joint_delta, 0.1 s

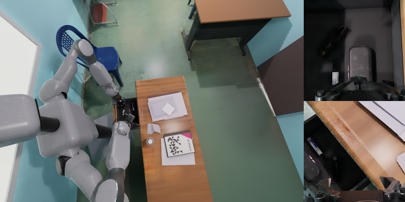R joints -110 -50 65 131 139 -24 32, 359 -100 328, 25 18 -95, 57 -82 -1, 87. L joints -40 -52 118 -117 -42 21 10, 313 107 146, 4 -29 -96, -94 30 -13, 0. Camera 424 -282 1364, 13 26 -96, 90 -44 1

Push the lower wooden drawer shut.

R500500500500500500500501 L469579541422546490515500
